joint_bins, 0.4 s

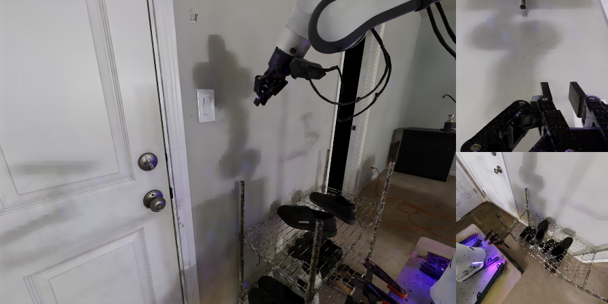R joints 1 -27 16 -129 -3 140 18, 535 166 532, 62 2 -78, -4 100 -1, 26. Camera 70 629 533, 79 -55 -27, -58 -82 -3

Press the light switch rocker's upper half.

123 145 139 147 116 138 140 26
